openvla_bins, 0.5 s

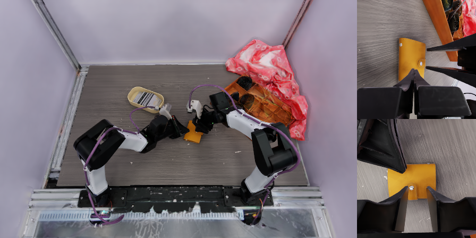R 91 33 1023, -66 18 73, 28 -84 46, 38. L 37 50 1026, 69 -30 66, 62 -23 -75, 0. Camera 966, -2 -49 -87

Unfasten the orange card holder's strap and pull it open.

128 131 133 127 129 127 107 128 133 137 128 128 128 0
